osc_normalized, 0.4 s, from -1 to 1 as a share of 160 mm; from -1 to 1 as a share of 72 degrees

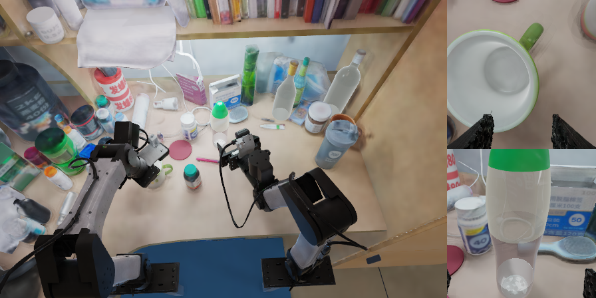R 393 -53 134, 89 42 -17, 42 -91 0, 94. L 288 213 129, 29 -8 -95, -64 -75 -13, 44. Camera -88 -14 897, 51 -1 -86, -4 -100 -1

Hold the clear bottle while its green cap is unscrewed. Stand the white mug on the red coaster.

[0.001, 0.008, -0.008, 0.000, -0.001, 0.001, -1.00, 0.000, -0.002, -0.008, -0.001, -0.003, -0.005, 0.06]
